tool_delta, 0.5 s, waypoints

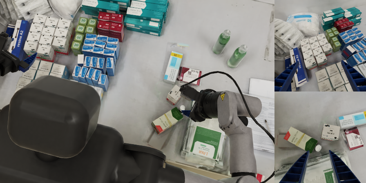R 192 1218 310, -41 88 22, 47 0 88, 48. L -416 1109 497, 42 58 69, 85 1 -53, 102. Camera 1338, 0 96 29, 100 0 0

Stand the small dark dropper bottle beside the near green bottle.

R496495559500500500499
